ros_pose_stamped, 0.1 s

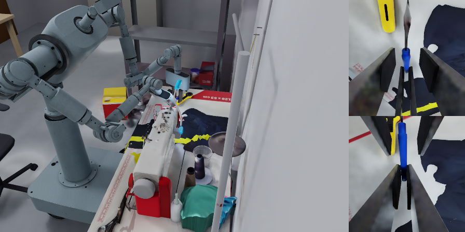R 394 244 65, 27 56 -78, 90 -44 0, 8. L 415 281 85, 0 -1 -100, 90 -43 0, 37. Camera 737 -1015 955, -20 78 -60, 97 25 0
right_pose: {position: {x: 0.3940, y: 0.2436, z: 0.0654}, orientation: {x: -0.800, y: -0.502, z: -0.280, w: 0.173}}
right_gripper: {position: 0.0080}
left_pose: {position: {x: 0.4146, y: 0.2815, z: 0.0854}, orientation: {x: 0.847, y: 0.532, z: -0.003, w: 0.004}}
left_gripper: {position: 0.0370}

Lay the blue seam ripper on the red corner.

right_pose: {position: {x: 0.3930, y: 0.2419, z: 0.0631}, orientation: {x: -0.802, y: -0.500, z: -0.277, w: 0.173}}
right_gripper: {position: 0.0000}
left_pose: {position: {x: 0.4134, y: 0.2814, z: 0.0822}, orientation: {x: 0.847, y: 0.531, z: -0.003, w: 0.004}}
left_gripper: {position: 0.0000}
